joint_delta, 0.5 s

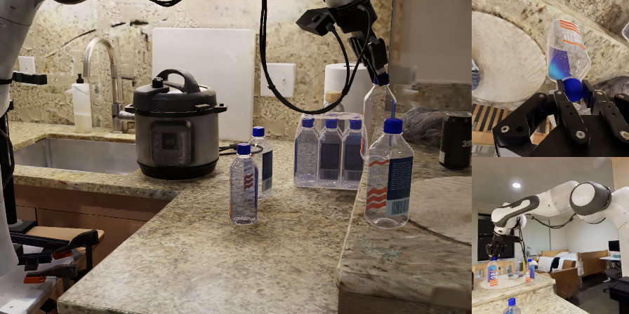R joints 7 28 10 -74 -2 127 1, 779 218 213, 40 14 -90, -30 95 2, 29. Camera 662 -967 377, -14 95 -28, 99 15 0

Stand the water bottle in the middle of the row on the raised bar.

R525596483598467496532471
